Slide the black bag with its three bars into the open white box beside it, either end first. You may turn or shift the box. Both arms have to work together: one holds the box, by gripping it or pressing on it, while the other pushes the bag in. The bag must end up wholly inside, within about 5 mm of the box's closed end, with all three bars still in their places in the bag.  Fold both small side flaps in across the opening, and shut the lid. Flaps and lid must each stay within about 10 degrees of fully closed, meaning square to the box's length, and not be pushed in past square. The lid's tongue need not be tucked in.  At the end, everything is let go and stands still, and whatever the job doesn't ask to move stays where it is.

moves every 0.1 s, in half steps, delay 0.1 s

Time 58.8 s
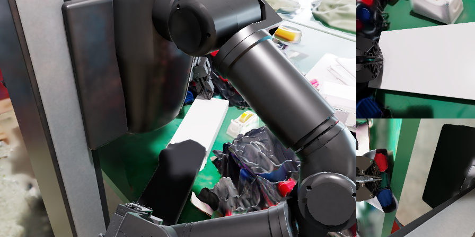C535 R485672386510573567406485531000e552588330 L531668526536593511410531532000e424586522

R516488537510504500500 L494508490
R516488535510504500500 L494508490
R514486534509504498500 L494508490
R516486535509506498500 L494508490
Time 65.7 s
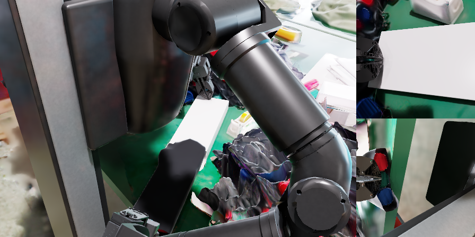C535 R483673387512570570407484532000e549591330 L531668526536593511410531532000e424586522

R506494516 L494508490
R507492520 L494508490
R509490523 L494508490
R508490525 L494508490
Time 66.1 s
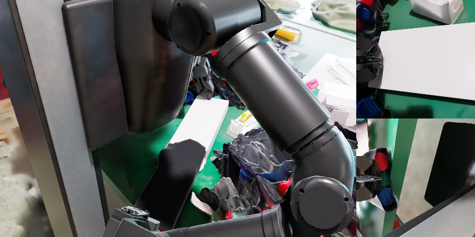C535 R484673387511572569406484531000e550590330 L531668526536593511410531532000e424586522

R509490529 L494508490
R511488532506504500500 L494508490
R512486534506504500500 L494508490
R513486538506502501500 L494508490
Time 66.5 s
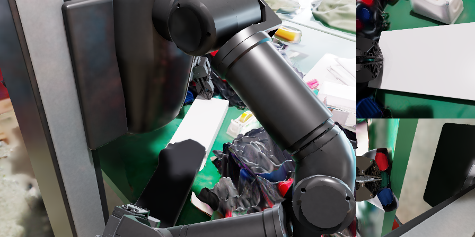C535 R484673387511573568406485531000e551590330 L531668526536593511410531532000e424586522

R515486541508502502500 L494508490
R516486543510504500500 L494508490
R516486545511504499500e508510516 L494508490
R517484548511504499500e508510516 L494508490
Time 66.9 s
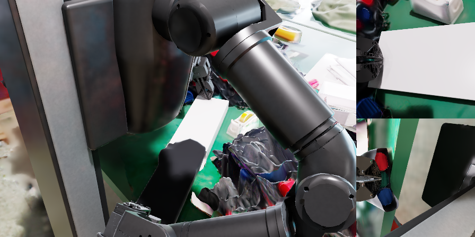C535 R484673387510574567406485531000e552589330 L531668526536593511410531532000e424586522

R516484549510504500500 L494508490
R517484554510506500500 L494508490
R518484552513506499500 L494508490
R518482552515506500500 L494508490
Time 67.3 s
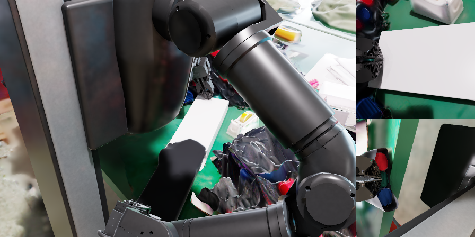C535 R484673387510575566406485531000e552590331 L531668526536593511410531532000e424586522

R518482552515506500500 L494508490
R518482552513506499500 L494508490
R516482551513504499500 L494508490
R516484551515504500500 L494508490
R518484550514506501500 L494508490
R518484550512506501500 L494508490
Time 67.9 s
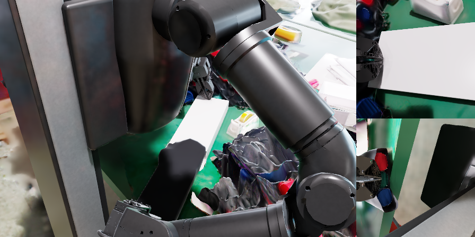C535 R484673387510574566406485531000e552590331 L531668526536593511410531532000e424586522

R516482549513506499500 L494508490
R518482550513504499500 L494508490
R516482549513504499500 L494508490
R516484549513506499500 L494508490
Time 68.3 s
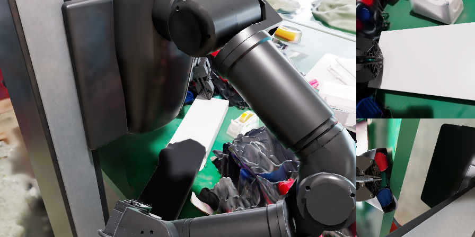C535 R484673387510574566406485531000e552590331 L531668526536593511410531532000e424586522

R516484549513506499500 L494508490
R516484549515506500500 L494508490
R517484548515506500500 L494508490
R517482548512506501500 L494508490
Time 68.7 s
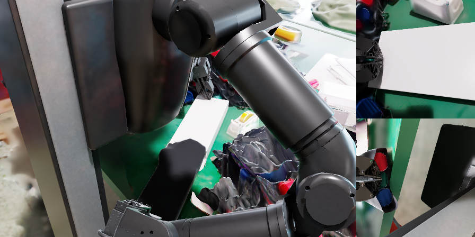C535 R484673387510574566406485531000e552590331 L531668526536593511410531532000e424586522

R500500500500500500500 L494508490
L494508490
R499500496 L494508490
R499498498 L494508490
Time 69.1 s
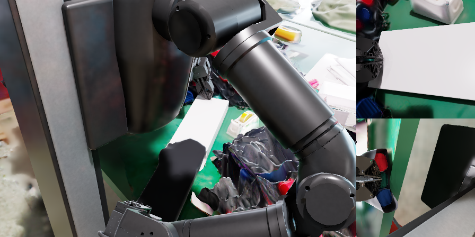C535 R484673387511574567406486531000e552590331 L531668526536593511410531532000e424586522

R498498501 L494508490
R497498503 L494508490
L494508490
R497498497 L494508490
R496498493 L494508490
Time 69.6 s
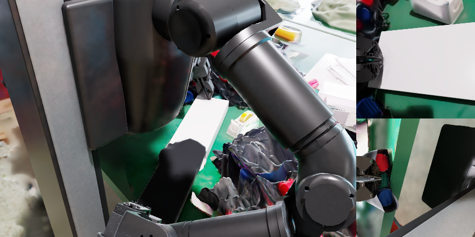C535 R484673387511574567406485531000e552590331 L531668526536593511410531532000e424586522

R498500493 L494508490
R499500496 L494508490
L494508490
L494508490
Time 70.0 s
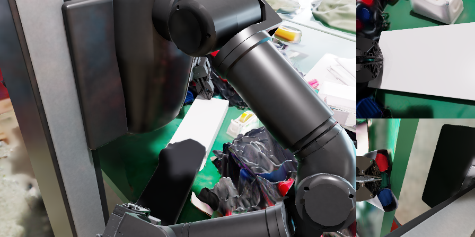C535 R484673386510574567406485531000e551590331 L531668526536593511410531532000e424586522

L494508490
L494508490
L494508490
L494508490
L494508490
L494508490
L494508490
L494508490
L494508490
R500502502506502501500 L494508490
R497504505512506501500 L494508490
R498504508508504500500 L494508490
R501502513 L494508490
R505496514 L494508490
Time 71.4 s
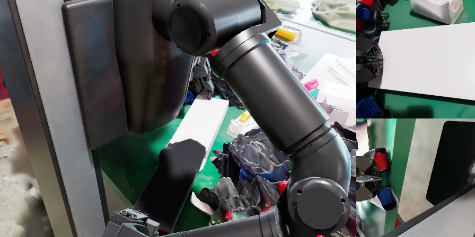C535 R483673387511570570407482533000e550591331 L531668526536593511410531532000e424586522

R507494514 L494508490
R507492514 L494508490
R508490518 L494508490
R507488520 L494508490
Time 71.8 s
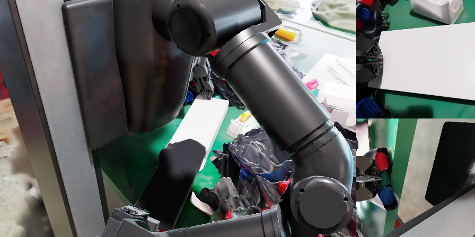C535 R484673387511571569407484532000e550591331 L531668526536593511410531532000e424586522

R507488522 L494508490
R509488523 L494508490
R508486525 L494508490
R508486525 L494508490
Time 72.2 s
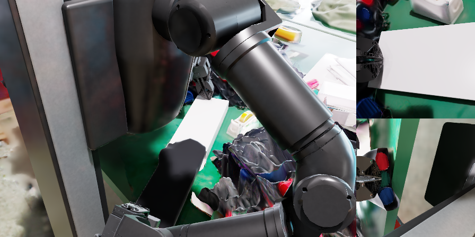C535 R484672387511572569407484532000e551590331 L531668526536593511410531532000e424586522

R510486527 L494508490
R508488527 L494508490
R508490527506502500500 L494508490
R508492525506502500500 L494508490
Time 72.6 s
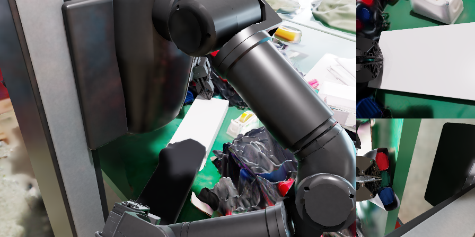C535 R484671387511572568407484532000e552589331 L531668526536593511410531532000e424586522

R508492525506502500500 L494508490
R508492525506502500500 L494508490
R508492525506502500500 L494508490
R508492525506502500500 L494508490
R508492525506502500500 L494508490
R508490525506502500500 L494508490
R508490525506502500500 L494508490
R508492525506504500500e505508512 L494508490
